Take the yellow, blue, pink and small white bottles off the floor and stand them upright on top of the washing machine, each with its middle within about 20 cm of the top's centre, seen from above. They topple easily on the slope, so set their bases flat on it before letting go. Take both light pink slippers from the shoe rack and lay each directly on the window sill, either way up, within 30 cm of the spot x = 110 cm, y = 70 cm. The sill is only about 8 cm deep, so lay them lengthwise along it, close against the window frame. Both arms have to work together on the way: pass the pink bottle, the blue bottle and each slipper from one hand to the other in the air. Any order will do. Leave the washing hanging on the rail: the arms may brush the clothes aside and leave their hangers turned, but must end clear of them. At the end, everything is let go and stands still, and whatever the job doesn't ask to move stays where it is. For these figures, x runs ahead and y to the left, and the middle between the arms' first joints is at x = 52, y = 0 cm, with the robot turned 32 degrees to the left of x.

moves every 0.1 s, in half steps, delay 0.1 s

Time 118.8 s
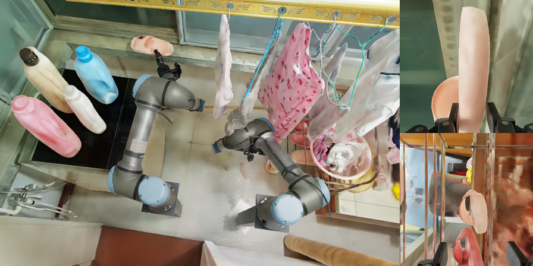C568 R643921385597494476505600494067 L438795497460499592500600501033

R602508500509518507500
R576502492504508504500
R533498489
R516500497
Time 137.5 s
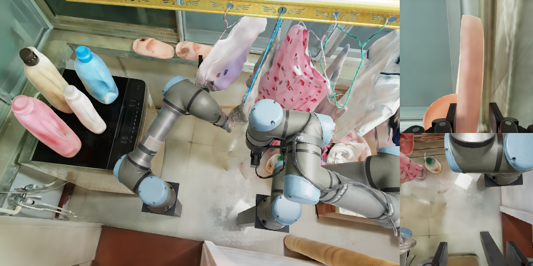C568 R556714316515599497483500401066 L504794487494499600500600501038

hold
hold
hold
hold
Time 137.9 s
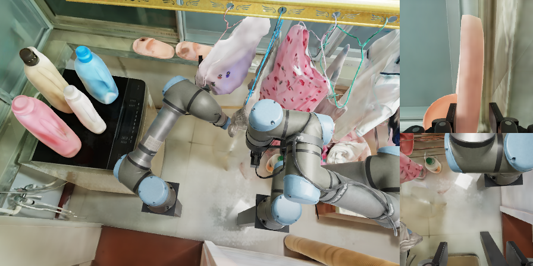C568 R556714316515599497483500401066 L504794487494499600500600501038

hold
hold
hold
hold
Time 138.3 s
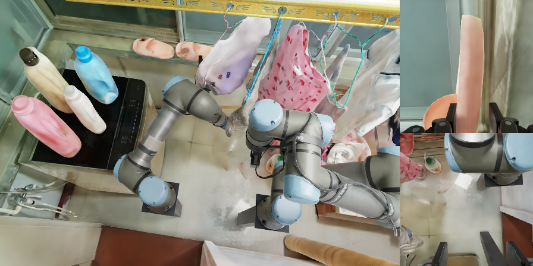C568 R556714316515599497483500401066 L504795487494499600500600501038

hold
hold
hold
hold
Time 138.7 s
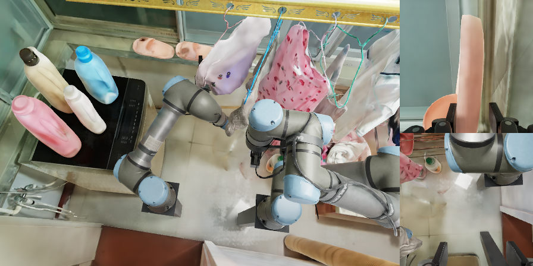C568 R556714316515599497483500401066 L504795487494499600500600501038

hold
hold
hold
hold
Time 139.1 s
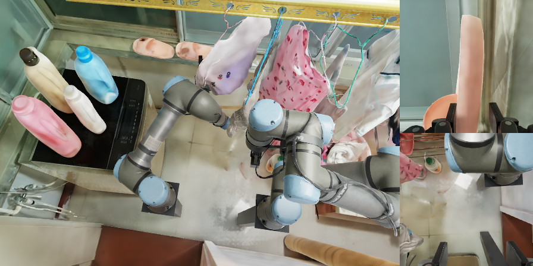C568 R556714316515599497483500401066 L504795487494499600500600501038

hold
hold
hold
hold
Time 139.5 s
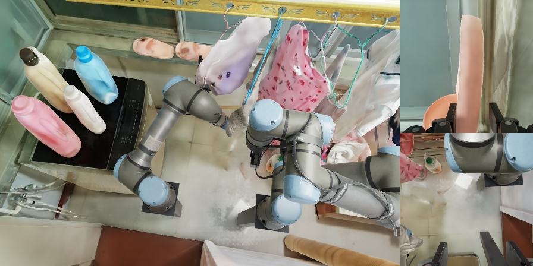C568 R556714316515599497483500401066 L504795487494499600500600501038

hold
hold
hold
hold
hold
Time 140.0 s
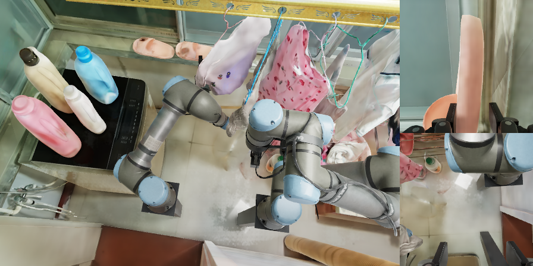C568 R556714316515599497483500401066 L504795487494499600500600501038

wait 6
L502502502
L502504502
L502506502
L502506502
L502504502
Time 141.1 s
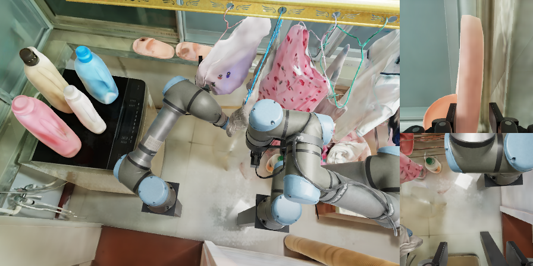C568 R556714316515599497483500401066 L504795487494500600500600500038

L502502502
L502504502
L502504502
L502506502
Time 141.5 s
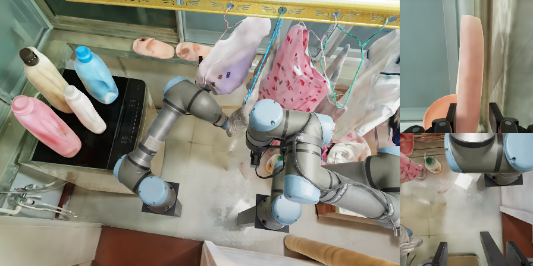C568 R556714316515599497483500401066 L504796487494500600500600500038

L500504500
L502506500
L502504500
L502504502
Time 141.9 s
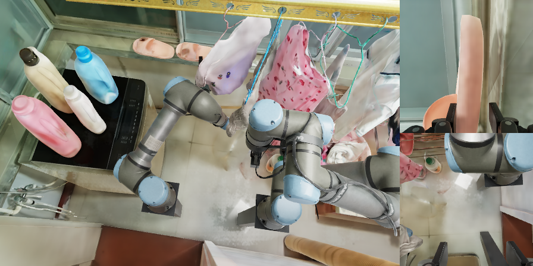C568 R556714316515599497483500401066 L504797487494500600500600500038

L500502502
L500504502
L500506502
L502506502
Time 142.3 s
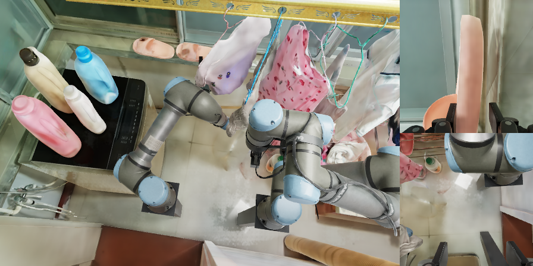C568 R556714316515599497483500401066 L505798488494500600500600500038

L502504502
L502504500
hold
L500502502
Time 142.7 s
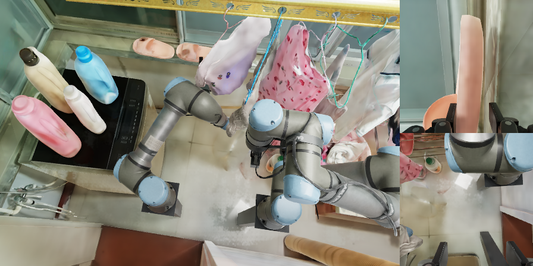C568 R556714316515599497483500401066 L505799488494500600500600500038

L502500504
L502500504
L500500504
L500500506
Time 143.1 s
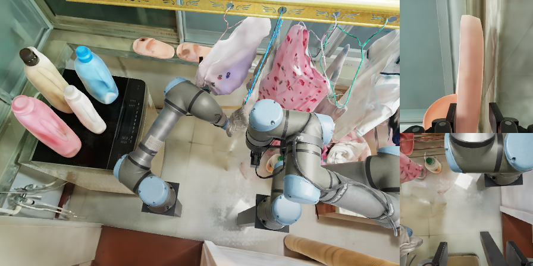C568 R556714316515599497483500401066 L505799488494499600500600501038

L500500504
L502500504
L500500504
L500500504
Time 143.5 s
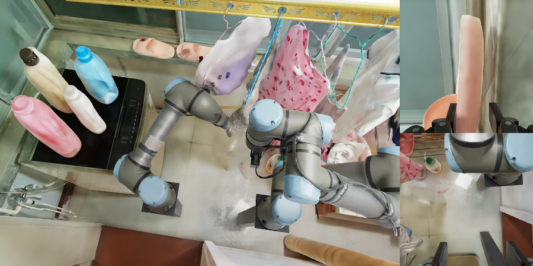C568 R556714316515599497483500401066 L505799489494499600500600501038

L500500504
L500500504
L500500504
L500500504
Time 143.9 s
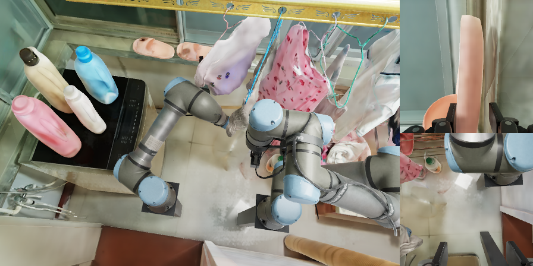C568 R556714316515599497483500401066 L505799490494499600500600501038

L502500506
L502498504
L500498504
L500500504
